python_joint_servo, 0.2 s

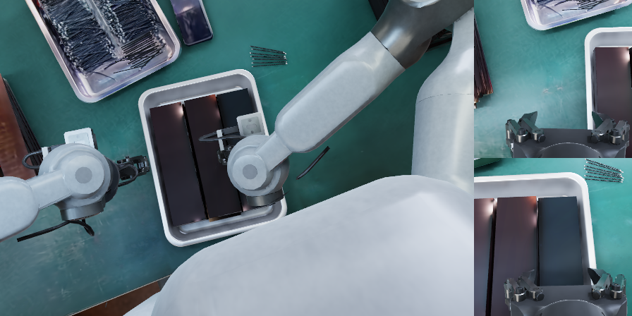R joints -154 -58 80 128 146 31 66, 293 -102 56, 28 -5 -96, -15 -99 0, 84. L joints 138 41 -79 -128 -145 12 -58, 331 157 125, 22 -3 -98, -14 -99 0, 88. Camera 119 -13 1048, 16 -6 -99, -36 -93 0
right.servo_j([-2.684, -1.019, 1.398, 2.241, 2.552, 0.544, 1.151])
right.gripper.move(0.084)
left.servo_j([2.408, 0.710, -1.371, -2.228, -2.529, 0.204, -1.013])
left.gripper.move(0.088)

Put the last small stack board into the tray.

right.servo_j([-2.613, -0.971, 1.425, 2.307, 2.588, 0.515, 1.184])
right.gripper.move(0.087)
left.gripper.move(0.089)
